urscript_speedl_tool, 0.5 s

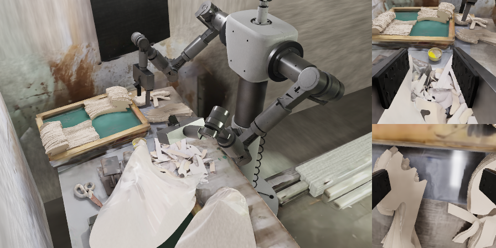R -236 1016 1592, -7 100 -7, -55 2 84, 94. L -86 839 1090, -52 47 71, 81 0 59, 44. Camera 1126, 0 60 80, 100 0 0

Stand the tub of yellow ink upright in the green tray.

speedl(in_tool([0.063, -0.250, -0.087, 0.13, 0.31, -0.90]), a=5) # right
rq_move(0) # right
speedl(in_tool([0.000, 0.000, 0.000, 0.00, 0.00, 0.00]), a=5) # left
rq_move(137) # left
